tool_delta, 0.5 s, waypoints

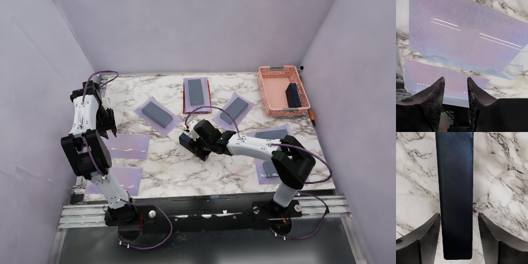R 19 906 417, -47 80 37, 62 0 79, 51. L -374 840 459, -2 100 8, 95 -1 30, 30. Camera 959, 1 87 49, 100 -1 0

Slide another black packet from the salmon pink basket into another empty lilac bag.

R511498497500555499499 L500501500500500500499
